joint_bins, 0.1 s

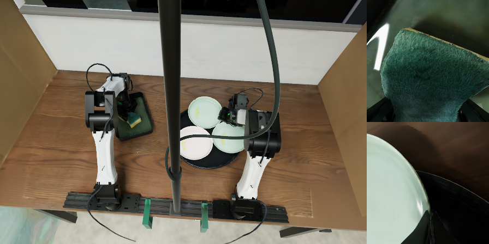R joints -1 113 63 -5 -15 19, 462 -210 33, 55 26 -80, -12 -92 -38, 3. L joints 4 133 106 -66 1 -63, 434 280 26, -6 -2 -100, 92 -38 -5, 55. Camera -189 -23 923, 56 1 -83, 6 -100 2

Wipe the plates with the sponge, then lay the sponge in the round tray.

128 125 122 137 128 128 0 126 124 140 115 127 128 40
